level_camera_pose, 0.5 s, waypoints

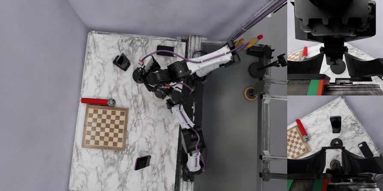R 2 818 204, -70 58 42, 55 5 84, 71. L 21 865 187, -80 -23 56, 56 6 83, 78. Camera 1054, 0 100 8, 100 0 0
R500705301430558542555505584071 L505716297420477556556506583078

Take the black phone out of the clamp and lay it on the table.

R496677306433563540556507583030 L505716297420477556556506583087
